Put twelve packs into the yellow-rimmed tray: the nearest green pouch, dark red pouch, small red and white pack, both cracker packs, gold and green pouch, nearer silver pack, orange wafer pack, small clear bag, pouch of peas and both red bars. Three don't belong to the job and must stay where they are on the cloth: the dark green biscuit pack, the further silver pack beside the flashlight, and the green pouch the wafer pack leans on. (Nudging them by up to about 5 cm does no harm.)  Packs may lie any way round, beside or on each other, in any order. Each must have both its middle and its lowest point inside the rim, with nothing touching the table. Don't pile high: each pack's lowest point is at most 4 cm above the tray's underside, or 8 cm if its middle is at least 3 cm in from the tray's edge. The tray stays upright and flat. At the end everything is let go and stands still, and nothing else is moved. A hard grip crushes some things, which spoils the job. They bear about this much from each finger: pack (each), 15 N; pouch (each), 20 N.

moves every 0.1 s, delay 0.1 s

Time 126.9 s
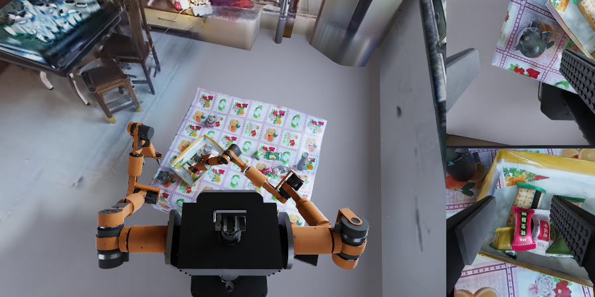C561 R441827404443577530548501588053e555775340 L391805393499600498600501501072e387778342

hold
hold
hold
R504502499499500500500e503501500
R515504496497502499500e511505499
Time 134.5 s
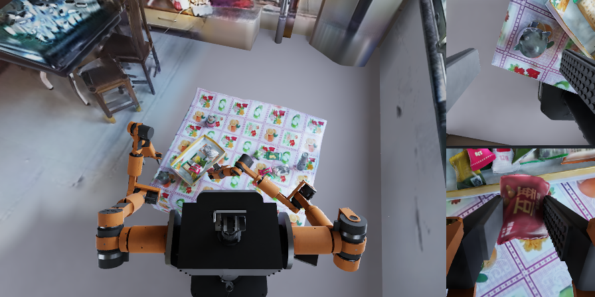C561 R462837398459583538575507566035e565784333 L391805393499600498600501501072e387778342

R439489513508494502500e457481505
R451490509507495502500e465483503
R464492505506496501500e475488501
R479495502503498500500e484492500
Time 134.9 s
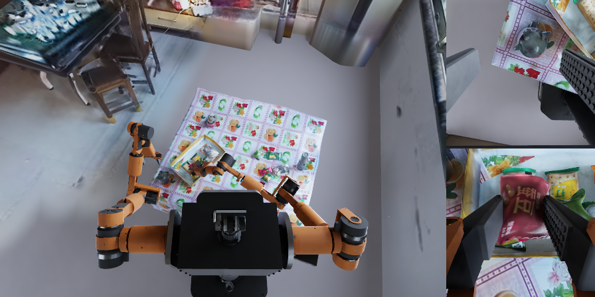C561 R441834402454577543570502572035e551778335 L391805393499600498600501501072e387778342

R492498501e493497500
hold
hold
hold
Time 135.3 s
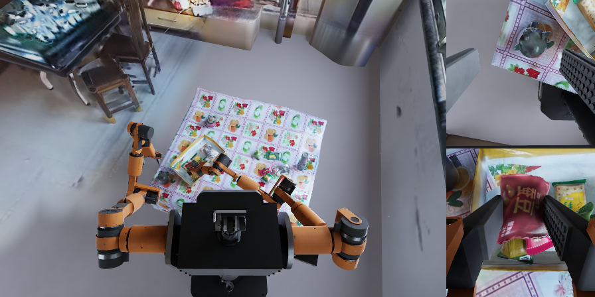C561 R439834402454577544569501572035e548777334 L391805393499600498600501501072e387778342

hold
R500506500
R500511501501499500500
R500511501
R501509500
R500504499500500500514
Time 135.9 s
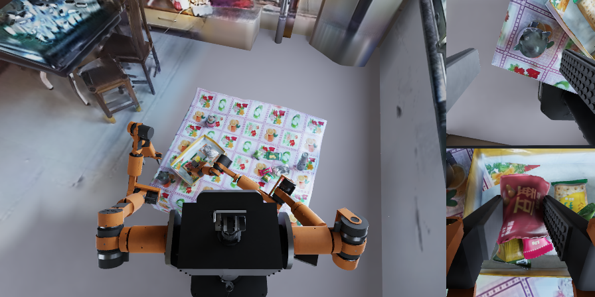C561 R438836403453576544569500573035e548777334 L391805393499600498600501501072e387778342

R500501499500500500509
R500500500500500500506
hold
hold
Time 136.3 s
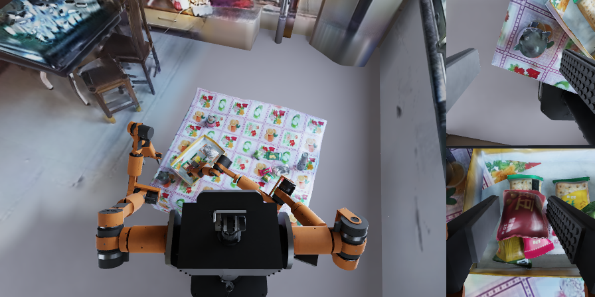C561 R438837403453577544569500573044e548777334 L391805393499600498600501501072e387778342

hold
R500494500
R500488500
R500490500
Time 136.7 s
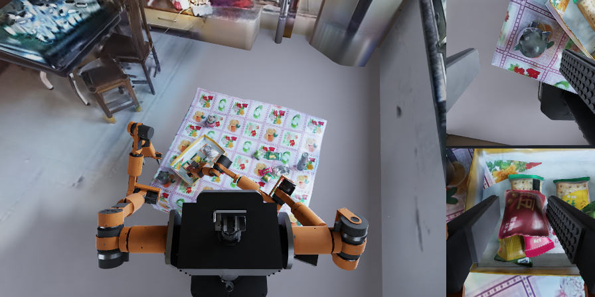C561 R438835402453577544568500573044e548777334 L391805393499600498600501501072e387778342

R500490500
R500488500
R500486500
R500485500
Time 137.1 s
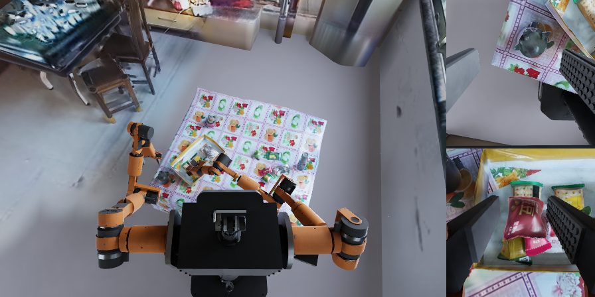C561 R438830402453577544568500573044e548776335 L391805393499600498600501501072e387778342

R500490501
R500491501500500500516
R500488500500500500516
R500489500500500500512
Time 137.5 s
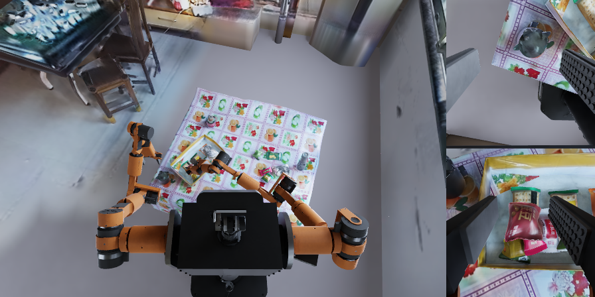C561 R438826402453577544568499573057e548775336 L391805393499600498600501501072e387778342

R500495500
R500499500
hold
hold
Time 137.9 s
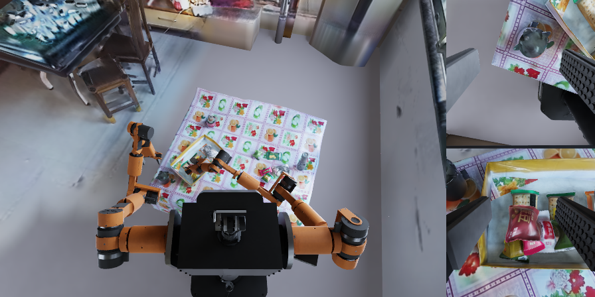C561 R439824402454577544568499573059e548775337 L391805393499600498600501501072e387778342

R503501501499501500500e501501500
R510504502497504500500e504502501
R519508502496508500500e508503502
R529512503494511499500e513504503
R538515504492514499500e516504504
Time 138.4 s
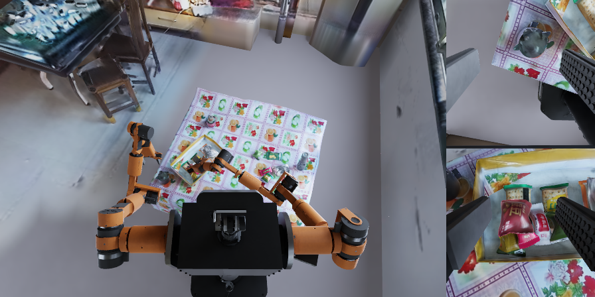C561 R446827403458580544576504565059e551775338 L391805393499600498600501501072e387778342

R546517504491518499500e519505504
R554519504490521498500e522506504
R559519503490523498500e524506504
R564518501491525498500e527506504
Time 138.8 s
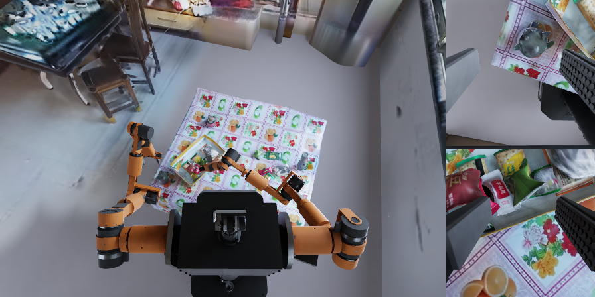C561 R467834405473586542592511537059e560778340 L391805393499600498600501501072e387778342

R569518498491527497500e528506503
R572516496492528497500e529506503
R573513495494529497500e530505502
R573512492495529496500e529504501
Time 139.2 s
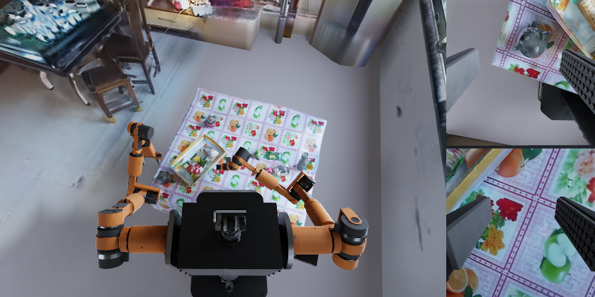C561 R501841402496592538599509488059e573780341 L391805393499600498600501501072e387778342

R571509490496529496500e528504500
R569506489497528496500e528503499
R565504488499526496500e527502499
R559502487500525496500e525502498
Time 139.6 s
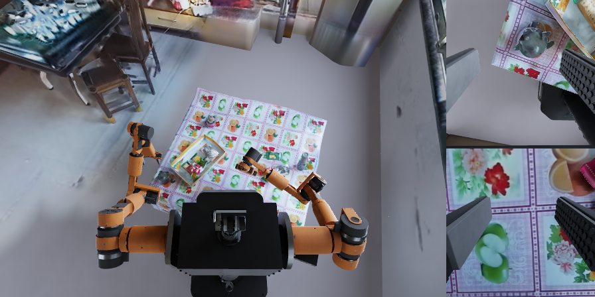C561 R529843397516593533586503448059e584781340 L391805393499600498600501501072e387778342

R552500487500522496500e521501498
R544499488501518496500e518501498
R536499489501515497500e515501498
R526499492501511498500e512500498
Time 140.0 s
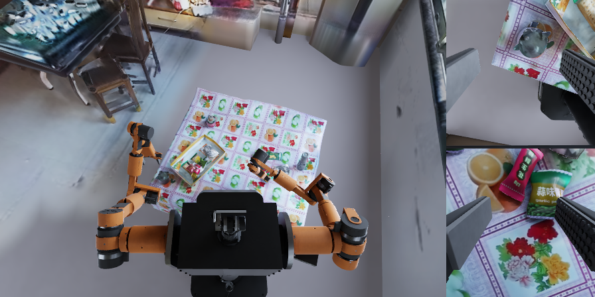C561 R546843392528592528569500428059e591782340 L391805393499600498600501501072e387778342

R515499496501506499500e507500499
R506499498e502500500
R501500499
hold
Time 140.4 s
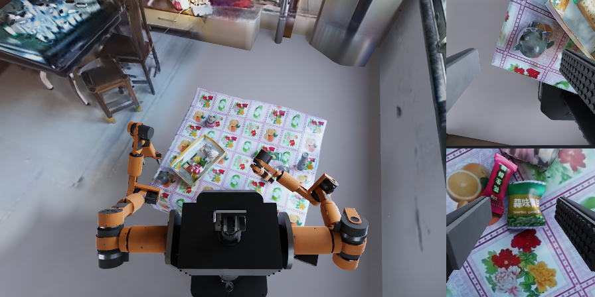C561 R549842391530591527567500426059e594782339 L391805393499600498600501501072e387778342

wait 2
R501507502500493500500e507501498
R501518503500480500500e522503493
R502521500500479499500e525503492
R502511498500490499500e513501496
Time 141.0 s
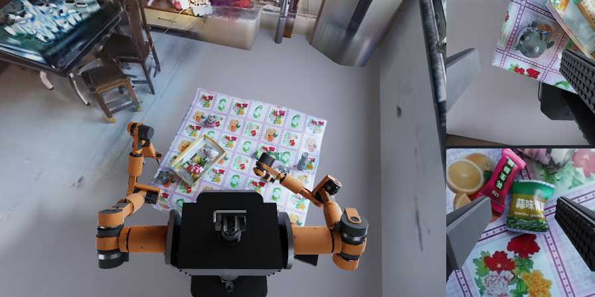C561 R550848392525591533581500441059e599783338 L391805393499600498600501501072e387778342

R500502500
hold
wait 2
R499505500499500501495
R498510500499501501495
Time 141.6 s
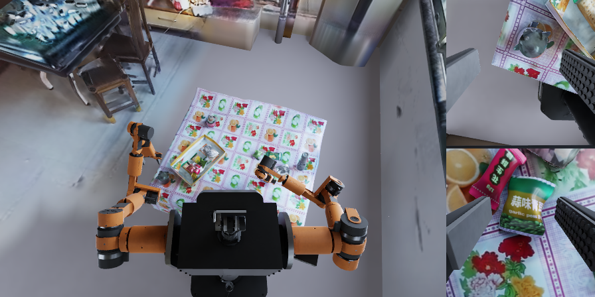C561 R549849392523591534582500443059e600784336 L391805393499600498600501501072e387778342

R498510500500501500495e492511486
R499508499500500500495e492513484
R500505498500500500495
R500501500500500500495
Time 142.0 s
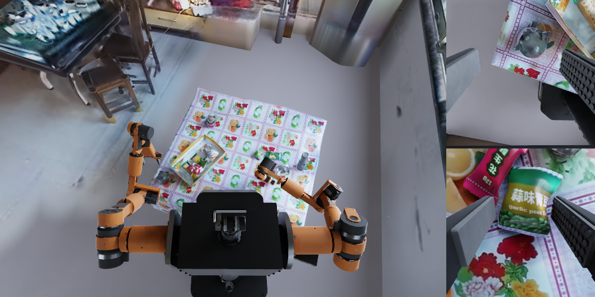C561 R549853392524591533582500442049e599786333 L391805393499600498600501501072e387778342

R500500500500500500495
R500500500500500500495
R500500500500500500495
R500500500500500500495
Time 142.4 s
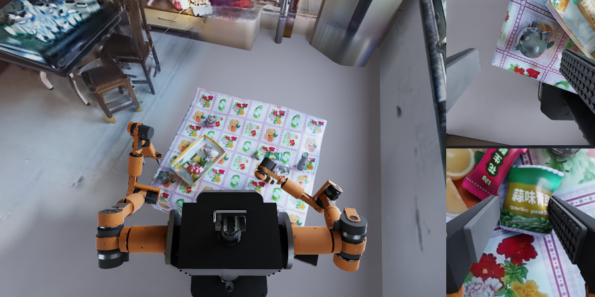C561 R549853392524591533582500442045e599786332 L391805393499600498600501501072e387778342

R500500500500500500495
hold
R500500500500500500508
hold
